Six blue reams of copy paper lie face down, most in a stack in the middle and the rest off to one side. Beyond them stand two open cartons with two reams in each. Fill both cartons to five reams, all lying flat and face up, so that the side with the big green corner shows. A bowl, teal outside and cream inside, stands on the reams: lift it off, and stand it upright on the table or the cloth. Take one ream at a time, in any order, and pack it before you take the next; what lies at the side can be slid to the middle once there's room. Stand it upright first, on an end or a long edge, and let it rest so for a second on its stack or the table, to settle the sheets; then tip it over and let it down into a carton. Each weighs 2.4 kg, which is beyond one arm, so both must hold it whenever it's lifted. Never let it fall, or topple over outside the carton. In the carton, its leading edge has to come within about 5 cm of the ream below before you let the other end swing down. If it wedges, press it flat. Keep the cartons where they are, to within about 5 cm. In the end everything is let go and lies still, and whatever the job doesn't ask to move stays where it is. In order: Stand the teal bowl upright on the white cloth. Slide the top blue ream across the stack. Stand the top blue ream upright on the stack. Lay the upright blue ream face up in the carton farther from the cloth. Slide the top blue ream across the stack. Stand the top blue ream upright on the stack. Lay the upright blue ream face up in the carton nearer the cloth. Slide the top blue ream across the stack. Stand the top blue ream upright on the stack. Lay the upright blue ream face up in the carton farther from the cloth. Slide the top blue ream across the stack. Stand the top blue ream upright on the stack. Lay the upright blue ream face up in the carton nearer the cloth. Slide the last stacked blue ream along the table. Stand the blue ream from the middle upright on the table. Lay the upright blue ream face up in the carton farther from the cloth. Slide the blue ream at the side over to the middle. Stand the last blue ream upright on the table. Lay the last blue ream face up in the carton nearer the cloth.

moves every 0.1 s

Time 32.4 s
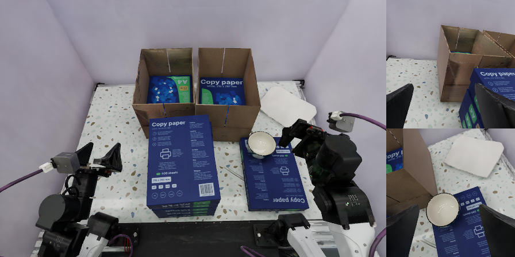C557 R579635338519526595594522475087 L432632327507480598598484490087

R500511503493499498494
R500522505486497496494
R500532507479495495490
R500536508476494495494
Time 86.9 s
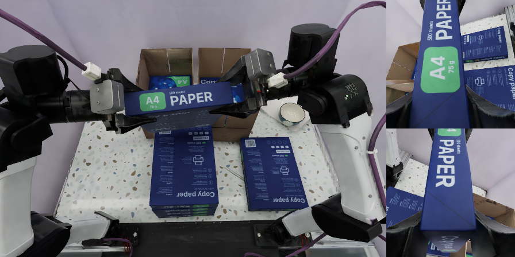C557 R506585325401511491487453587049 L478585322594523524511546412048

R493470495544492511490 L498474495550504502490
R493469496546492512490 L498474497552504503490
R493467496548493513490 L498473499554505503490
R493466496550494513490 L498472501555505504490
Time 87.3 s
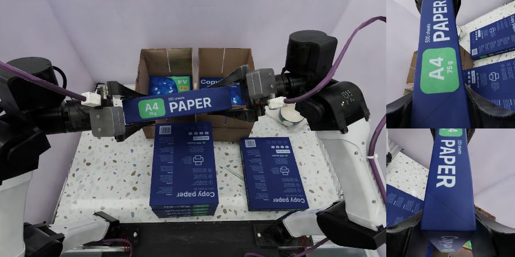C557 R505586325401510489485436576049 L478585321594522527507564423049

R491465499552496513490 L495470509556504503490
R488464503553498513490 L492467514557504503490
R484464509551498511490 L487466523556503500490
R481463514549497509490 L484466530554501499490
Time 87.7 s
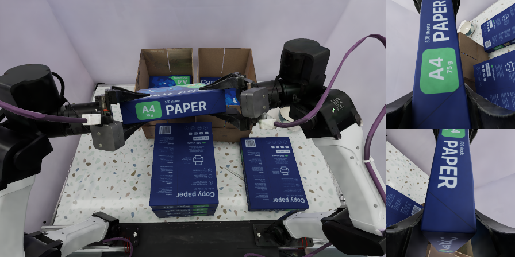C557 R503588328401510493487421560050 L475587325594520529503577436049

R480463517545496507490 L482465534551499497490
R478463518543495506490 L480463536549497496490
R477462516540494505490 L479461536547495495490
R477461513538494504490 L478458535546494496490
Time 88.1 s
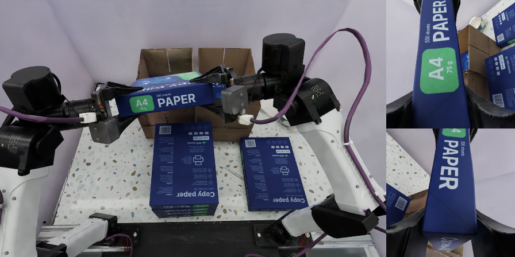C557 R497591337401516495484416552051 L469592334594514530507582443049

R478461511536494504490 L478456535544494496490
R477462509534493505490 L477454534542492498490
R481463503532493506490 L481454528540492499490
R482467502529493506490 L482456528537491501490
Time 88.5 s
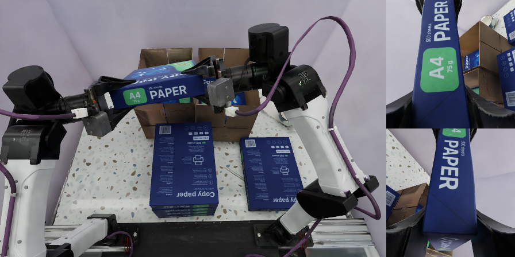C557 R493590343402519497482413545051 L465592340595506531511585448049

R483471502526494506490 L483459528535491502490
R482475503525494505490 L482462530534490502490
R482478504524494505490 L482465530533489503490
R483478502523494505490 L483465528533487503490
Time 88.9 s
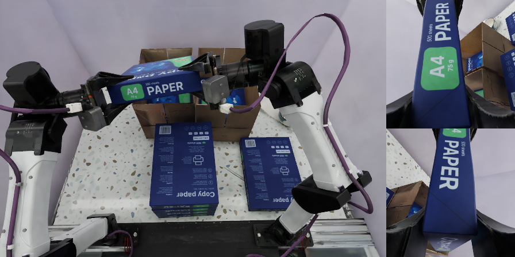C557 R491590346402519498482412544051 L463592344596504527511585449049

R486478499521494505490 L486466523531487503490
R487479498519494505490 L487467520529487503490
R488479497518495505490 L488468519528487503490
R488481498516495504490 L488471518526487503490
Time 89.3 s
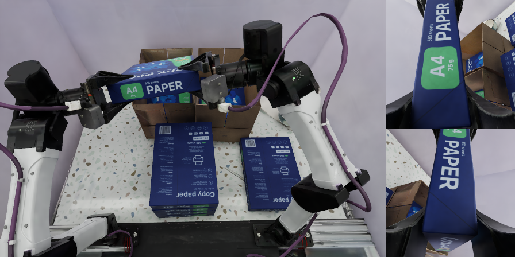C557 R491590347402519499482412544051 L463592344596503526511585448049

R488482499515496504490 L489473519525487503490
R488483500514496504490 L489474519525487503490
R489483500514496504490 L489475519525487503490
R489483500515496504490 L489475519525487504490
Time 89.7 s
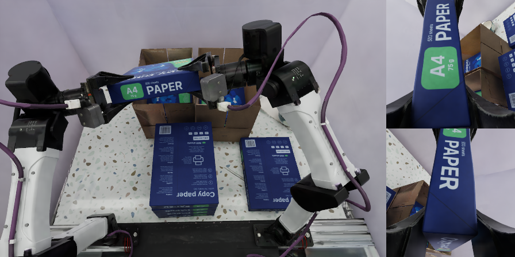C557 R491591347402520499482413546051 L463593344597503526512583446048

R489482500516496504490 L489474519526487504490
R489481500516496504490 L489472518527486504490
R489480500517496505490 L489472518527486504490
R489480500517496505490 L489472518527486504490
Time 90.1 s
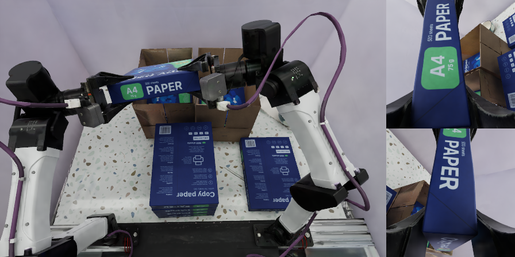C557 R491591347402520499482414547051 L463593345597503526512583445048

R490480500517496505490 L489472518527486504490
R490481500516496504490 L489472518527487504490
R491481499516496504490 L490472517526487504490
R494482498515496504490 L491473516525488504490
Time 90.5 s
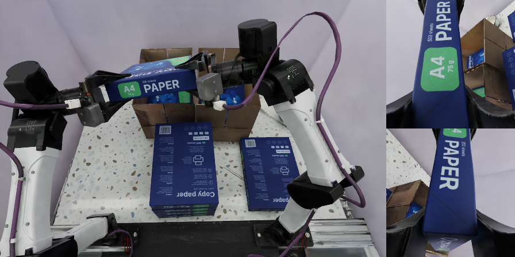C557 R489591348402520499482412543051 L461593346595504530513585449048

R496483495512496504490 L494473513523490503490
R498483493511496504490 L496474510522492503490
R499483493509496504490 L496474509521493503490
R499484493508497504490 L496475508520493502490
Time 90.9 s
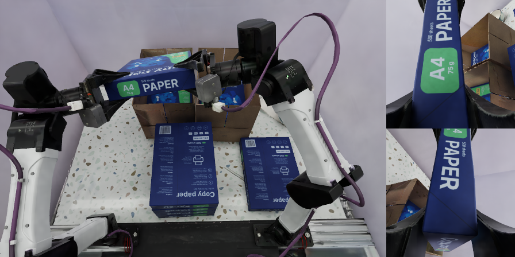C557 R488590349402520500482410539051 L460592347594504533513587453048

R499485493507497504490 L497476508518494502490
R499487492505497504490 L497478507517495501490
R499488493504497503490 L497479507516497501490
R500489493503497503490 L498480506515498501490
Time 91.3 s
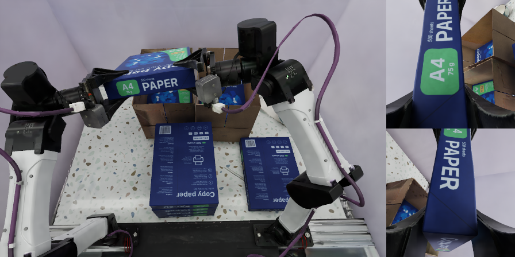C557 R488589349402519500482408536051 L460591347593504536513589456048

R500490493503498503490 L498481506514498501490
R500490493502498503490 L498481506514499501490
R500490493502498503490 L498481506514499500490
R500491494502498503490 L498481506514499500490
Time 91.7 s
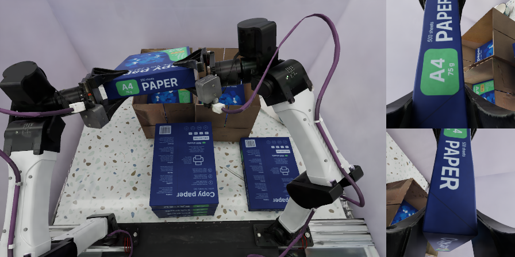C557 R488589349402519500482408536051 L460591347593504536513589456048

R500491494502498503490 L499482506514499500490
R500491494502498502490 L499482506514499500490
R500491494502498502490 L499482506514499500490
R500491495502498502490 L498482506514499500490
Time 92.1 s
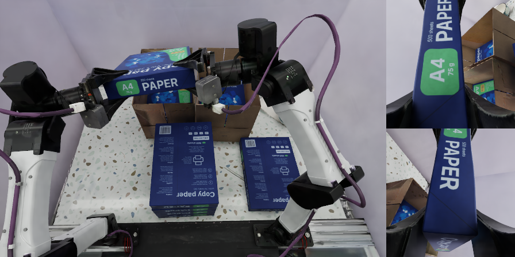C557 R488589349402519500483408536051 L460591347593504536513589456048

R500491495502498502490 L498482506514499500490
R500491495502498502490 L498481506514499500490
R500491495502498502490 L499482506514499500490
R500491495502498502490 L499481506514499500490
R500492495502498502490 L499481506514500500490
R500492495502498502490 L499481506514499500490
R500492495502498502490 L499481506514500500490
R500492495502498502490 L500481505514500500490
R500492495502498502490 L499481506514500500490
R500492496502498502490 L500481505514500500490
R500492496502498502490 L500481505514500500490
R501498499502498502490 L500489509514500500490
R501504502502498502490 L501496512514499499490
R502511505501497502490 L501504516514499499490
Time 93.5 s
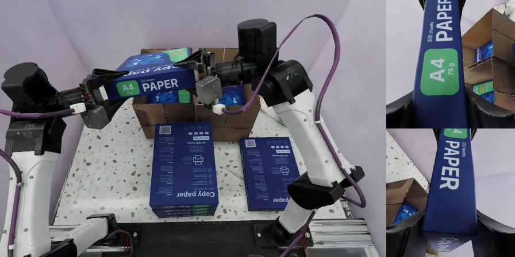C557 R488590349402520500482409536051 L460592347593504536513589456048

R503515508501497502490 L501509519514499499490
R504514509502497502490 L500509522515498499490
R505512509503496503490 L500507522516498499490
R505510508505496504490 L500505521517497500490
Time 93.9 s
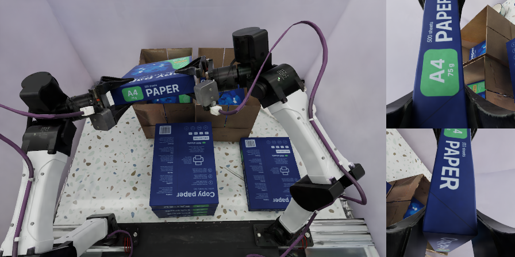C557 R488599352403523500479411541051 L461601351593504536515586451048

R506508507506495504490 L500503520518497500490
R506506506506495505490 L500502520519496500490
R507505506506495504490 L500503521519496499490
R507507506506494505490 L499505521519496499490
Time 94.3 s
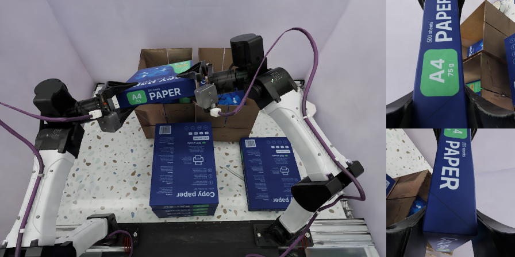C557 R489605355403524499478412541051 L461608354593502536516586451048

R507507506505494505490 L499505521518496499490
R507507506505494505490 L498506522518495500490
R507507506504494505490 L498507523517496500490
R503504506503495506490 L493501522516495500490
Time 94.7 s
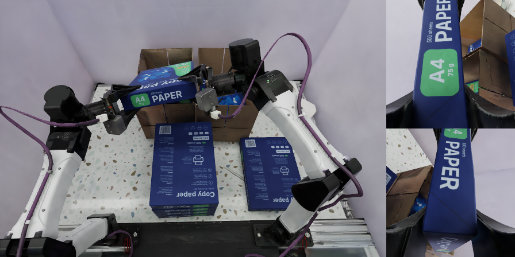C557 R489610358403525499477411538051 L462613356593501536517587454048

R498503506502495507490 L488498521515495501490
R493502506500494507490 L485496519513495501490
R490503506499494507490 L482494518512495502490
R487503506498494507490 L479494517511495502490
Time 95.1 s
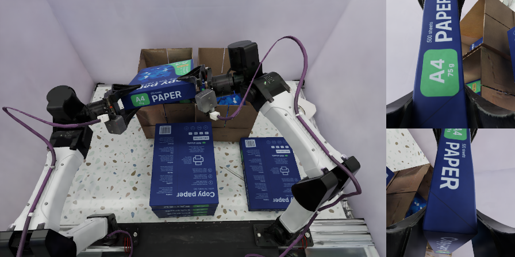C557 R488611359403524499478410536051 L461615358594500535517588456048

R484506509498494508490 L476494518511494502490
R483508512498495508490 L475494520510493503490
R483509514498495508490 L475494520510493503490
R489512525495497508490 L482497528508495504490
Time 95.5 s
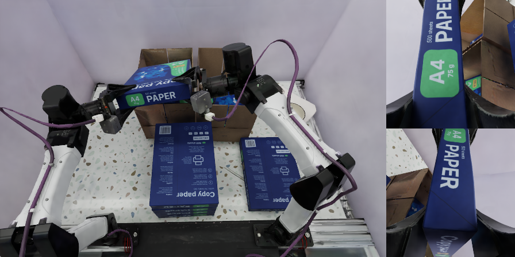C557 R484613360402521497479409536051 L457616360593501536516588456048

R495514535493498509490 L489499536506498504490
R501514543492499510490 L495498542505500505490
R505514547493499511490 L499498543506502505490
R507511546493499511490 L502496539506503505490
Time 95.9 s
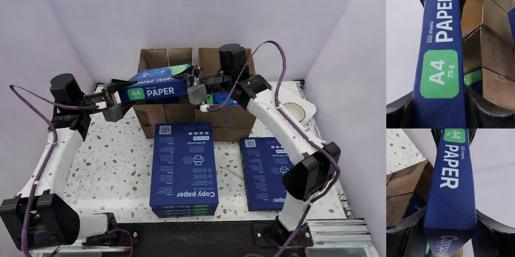C557 R483620370402518499483412544051 L455623371594506533513584448049

R509508545494498511490 L504492535507504504490
R511504544495499512490 L506489533507505504490
R512501545495499512490 L507486531508506503490
R513497545496500512490 L508483530508508502490
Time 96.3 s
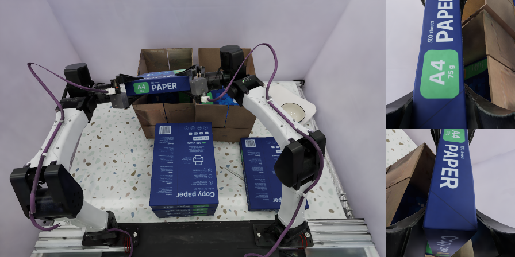C557 R484628382401514500488416553051 L456630382594513532510579440049

R514495545496500511490 L509481528508509501490
R515493544496501511490 L510480526508510499490
R516492544496501510490 L512480525508512498490
R515486537497501509490 L510476518509511497490
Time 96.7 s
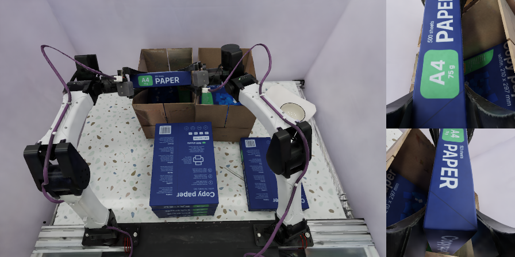C557 R485633393400509501493420559051 L457634394594519530506575434049

R514480532498501508490 L509471513510511496490
R513475526499501507490 L509467507511511494490
R513471524500501506490 L509464506511510494490
R514472525500502505490 L509466507511511493490
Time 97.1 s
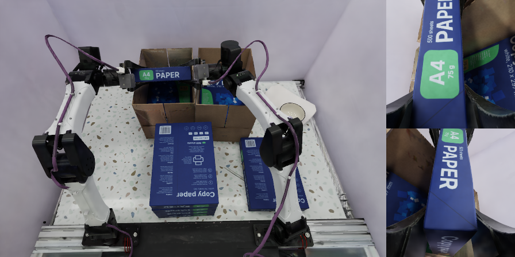C557 R484633400400506499494421562051 L456634400593521530505574432049

R515474526499503505490 L510468508510511493490
R516476526498504504490 L510470508509511493490
R517478529499505504490 L510473511510511493490
R514487524498505503490 L508480511509509494490
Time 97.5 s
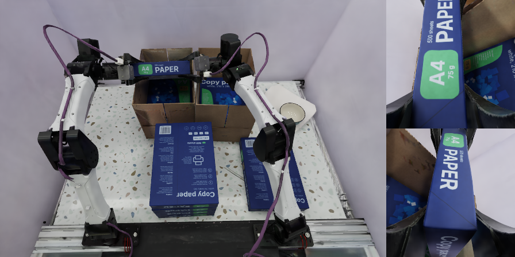C557 R483630402400504494493424564052 L456632403593522529505570429049

R513495519497506502490 L507487511510507495490
R513501517497507500490 L507491510510506497490
R513500516498508500490 L507489508511506497490
R511501514498507500490 L506489508511505498490
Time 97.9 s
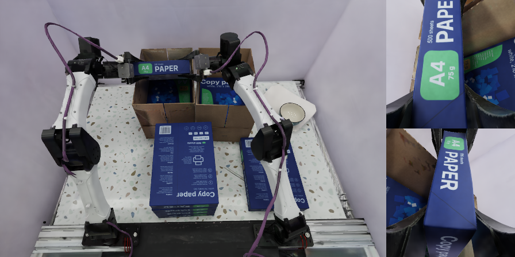C557 R483630403400504493492425565052 L456633405593523528505569427049

R510504513497507500490 L505491509510504498490
R509506512496506500490 L504493510510503498490
R508509511496506499490 L504495511509503499490
R507511510495506499490 L503497512508502499490
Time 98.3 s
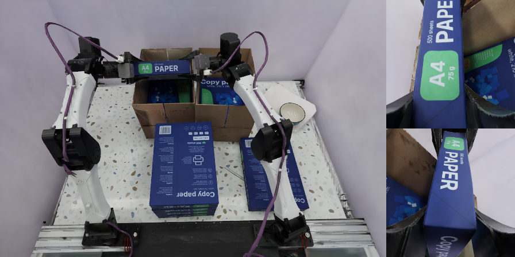C557 R483630403400504493492425565052 L456633405593523528505569427048

R506512509495506499490 L503498512508502499490
R506512509495506499490 L503498512508502499490
R507511510495506499490 L504497512508502499490
R507511510495506499490 L503497512508502499490
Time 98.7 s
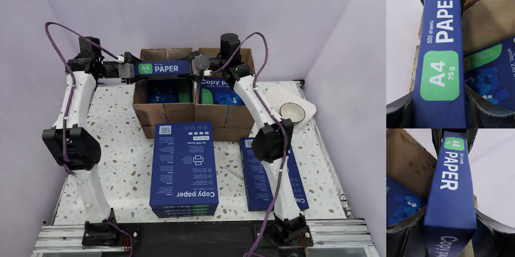C557 R483631403400503493493425565052 L456633405593524528504569428048

R506511510495506499490 L503497512508502499490
R506511510495506499490 L503497512508502498490
R506511510495505498490 L503497512508502498490
R506510510495505498490 L503497512508502498490
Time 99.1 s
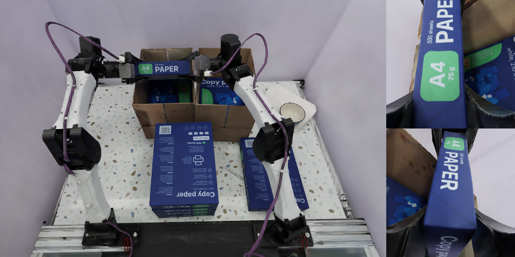C557 R483631402400503493493424565052 L456633405593524528504569428048

R505509509495505498490 L503497512508503498490
R505509509495505498490 L503496513508502498490
R505509509495505498490 L503496512508502498490
R505509509495505498490 L503497512508503497490
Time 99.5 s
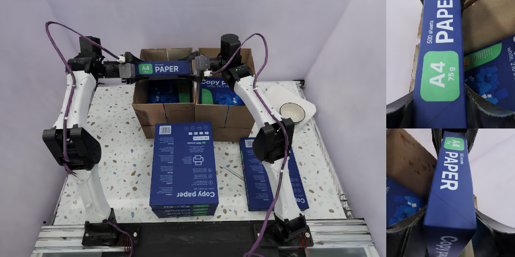C557 R484631402400503493493424565052 L456633405593525528504569427048

R505509509495505498490 L503497512508503497490
R505509508495505498490 L503496512508503497490
R504508508495504499490 L503497512508503497490
R504508508495504499490 L503496512508503497490
R504508507495504499490 L503497512508503497490
R504508507496504499490 L504497512508503497490
R504508506496504499490 L504496512508503497490
R504508506496503499490 L504497512508503497490
R503508506496503499490 L503497512508503497490
R503508506496502499490 L503497512508503497490
R503508505496502499490 L503497512508503497490
R503507505496502499490 L503497512508503497490
R503507505496502499490 L503497512508503497490
R502507504497502499490 L504497512508503497490
R501507503497501499490 L504497512508503497490
R500507503497501499490 L504497512508503497490
R500507503497501499490 L503497512508503497490
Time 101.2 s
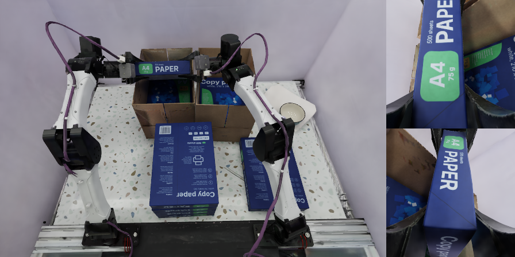C557 R484631403400504495494425566051 L456633405593525528504569427048

R500506503497501499490 L503497512508503497490
R500506503 L503497512508503497490
R500506502 L503497512508503497490
R500506502 L503497512508503497490
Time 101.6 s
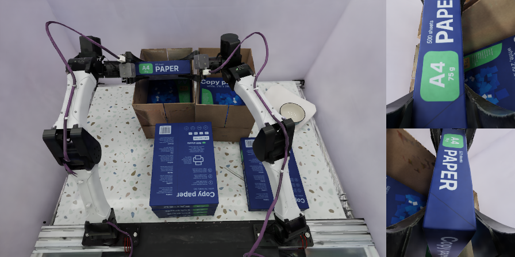C557 R484631403400504496494426567051 L456633405593525528504569427048

R500505501 L504497512508503497490
R500505501 L504497511508503497490
R500505501 L504497511508503497490
R500505501 L503497511508503497490
R500505501 L503497511508503497490
R500505501 L503497511508503497490
R500505501 L504497511508504497490
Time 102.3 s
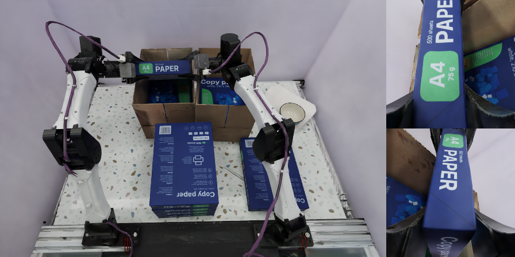C557 R484631403400505496494426568051 L456633405593525528504569427048

R500505501 L504497511508503497490
R500505501500499500518 L504497511508503497520
R499504501500499500518 L504498511508503497520
R499504501500499500517 L503498511508503497519
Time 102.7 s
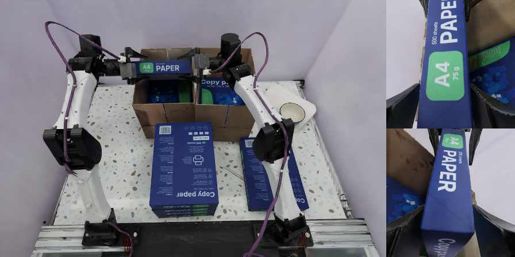C557 R484630404400503497495424565066 L457630407593524530503574433068

R499506498 L503505505501503497500
R499511497495499499500 L503507503498503496500
R499513497494499499500 L503509503497503496500
R499513497494499499500 L503510502496503496500
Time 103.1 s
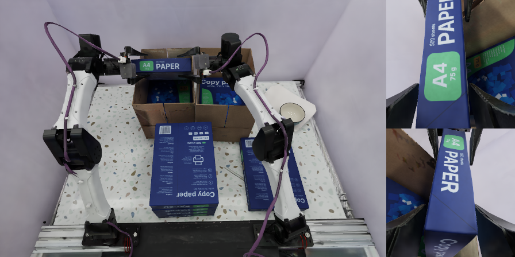C557 R484631405400503497496424564067 L457630407593523530502577436069

R504504496495499498500 L498507503496501498500
R509491496498500497500 L492504503496500499500
R514484496502501496512 L486501503496498500510
R518483496506502496512 L480499502496497501510
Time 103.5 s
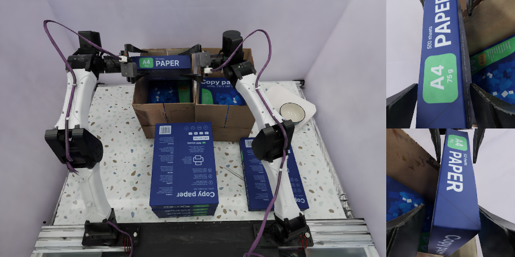C557 R486627405400505498495422563074 L456627409591525532499581441076

R520493496507502495516 L475502498492495502514
R520500496508502494508 L471505495488494501507
R521494492510502494506 L467507491487493500500
R522487488512501494500 L464510488486492500500
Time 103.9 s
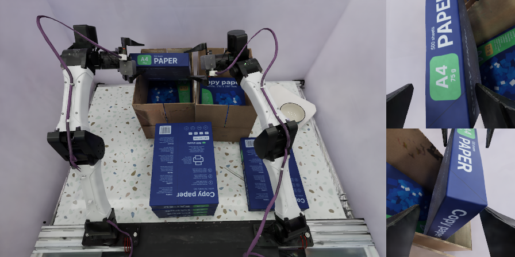C557 R491630406400510501492419558086 L453624410588529537495583445088

R522481484513500495500 L461510488487492500500
R522476482513500495500 L460508486487491501500
R523474481514500496500 L459506484487490501500
R522474481513499496500 L461507484487490500500
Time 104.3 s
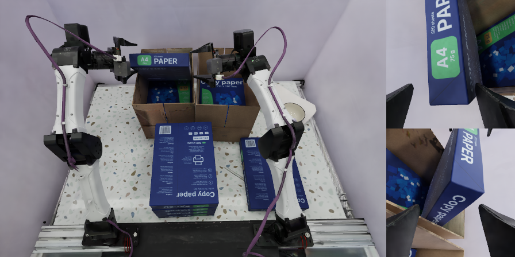C557 R498628405401514503489414550086 L447622408585534541493584446088

R516477482510499497500 L468508486486492498500
R514480483509499497500 L470507484487492498500
R511485484507499498500 L473506483486492497500
R511484483507499498500 L478510483485494495500
